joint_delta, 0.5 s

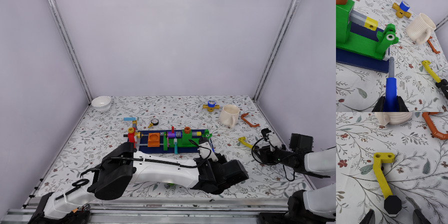R joints -17 77 12 21 -27 -25, 292 -408 35, 75 24 -62, 32 -95 2, 43. L joints -82 147 122 -27 -56 -80, 221 -167 91, 87 -23 -43, 2 -87 49, 12. Camera -173 6 660, 77 2 -64, 1 -100 -2

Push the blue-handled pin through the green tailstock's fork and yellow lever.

R516568498584509526501 L502500501498499497488
